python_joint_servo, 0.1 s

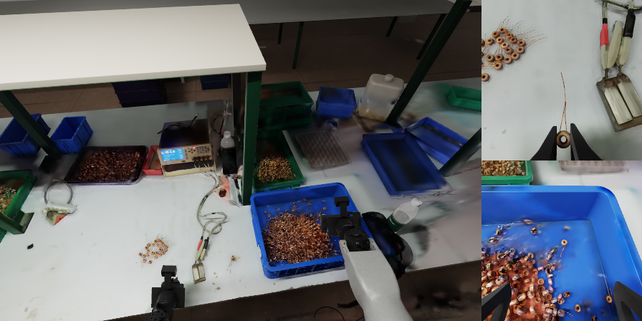R joints 5 -8 0 84 0 -28 0, 597 -299 155, 78 -8 -62, 1 -99 14, 89. L joints -28 12 -2 -93 9 18 -4, 389 293 73, 73 5 -68, 0 -100 -7, 11. Torso joints -80. Base. Camera 158 61 975, 66 0 -75, 0 -100 0
right.servo_j([0.079, -0.139, 0.001, 1.464, 0.004, -0.494, -0.007])
right.gripper.move(0.089)
left.servo_j([-0.482, 0.201, -0.032, -1.620, 0.154, 0.311, -0.077])
left.gripper.move(0.011)
torso.move(-0.080)
base.move(0.000, 0.000, 0.000)

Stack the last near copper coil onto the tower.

left.servo_j([-0.462, 0.206, -0.079, -1.620, 0.124, 0.327, -0.070])
left.gripper.move(0.000)
